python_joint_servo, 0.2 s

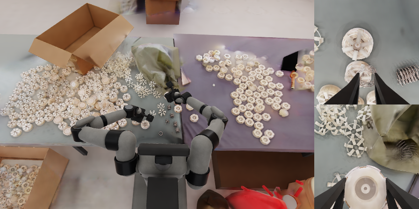R joints -53 27 -65 -74 64 24 2, 583 -44 120, 57 43 -70, 59 -81 -2, 52. L joints -48 61 -69 -120 -17 28 -64, 371 153 98, -2 -9 -100, -94 34 -1, 20. Camera -188 19 1233, 52 1 -85, 3 -100 0
right.servo_j([-0.918, 0.475, -1.137, -1.299, 1.125, 0.415, 0.040])
right.gripper.move(0.052)
left.servo_j([-0.838, 1.061, -1.200, -2.098, -0.299, 0.495, -1.121])
left.gripper.move(0.020)

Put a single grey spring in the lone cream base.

right.servo_j([-0.922, 0.423, -1.150, -1.287, 1.090, 0.437, 0.035])
right.gripper.move(0.041)
left.servo_j([-0.845, 1.072, -1.181, -2.080, -0.282, 0.466, -1.138])
left.gripper.move(0.013)
